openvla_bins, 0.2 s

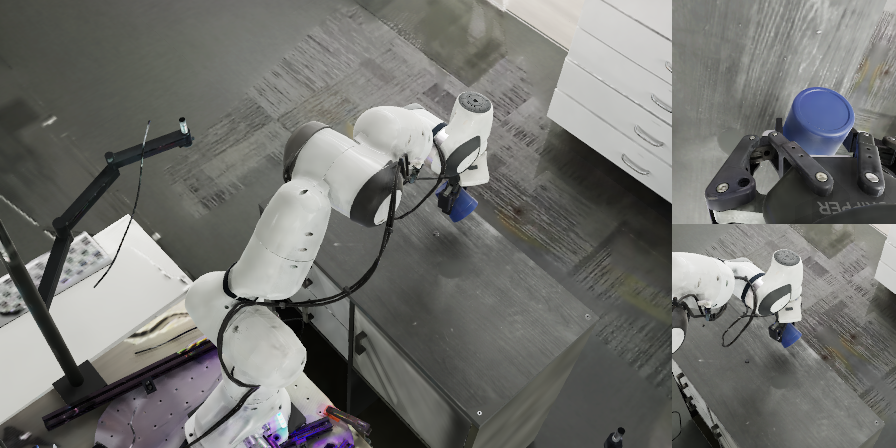R 279 -55 1978, -1 56 83, 57 -68 47, 67. Camera 2017, 0 -57 -82

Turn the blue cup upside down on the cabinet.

127 128 127 148 103 146 78
